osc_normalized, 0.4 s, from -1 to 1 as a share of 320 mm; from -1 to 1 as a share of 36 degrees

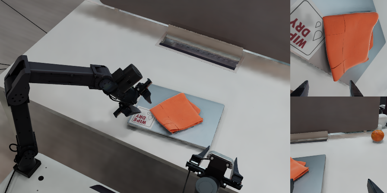R 246 -293 168, 100 5 -1, 5 -99 -11, 88. L 337 25 137, 49 -32 -81, 68 -45 58, 47. Camera -449 -400 1157, 60 32 -74, 47 -88 0

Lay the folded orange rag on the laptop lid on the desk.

done
